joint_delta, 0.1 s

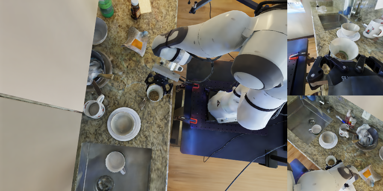R joints -14 15 -17 -148 73 114 16, 390 -17 238, 29 80 -53, 94 -35 0, 88. Camera 431 149 1181, 1 -16 -99, -99 -10 0

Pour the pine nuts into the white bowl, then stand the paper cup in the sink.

R509508505498509525494501
